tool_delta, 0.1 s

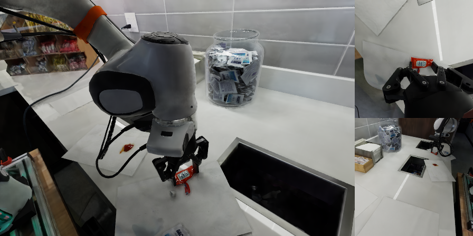R -24 399 279, 0 100 -1, 87 0 49, 66. Camera 408, -7 59 80, 99 11 0

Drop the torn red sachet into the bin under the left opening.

R499501483500500500492
